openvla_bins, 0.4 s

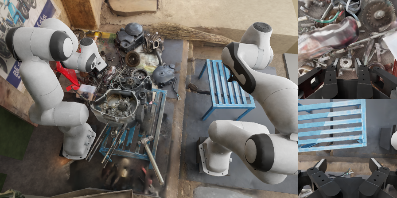R 420 -135 1066, -3 42 91, -10 90 -42, 85. L -335 -165 1373, -2 43 90, -68 65 -32, 31. Camera 1219, 2 -42 -91

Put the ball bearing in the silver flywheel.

128 128 128 128 128 128 255 128 130 132 128 128 128 95
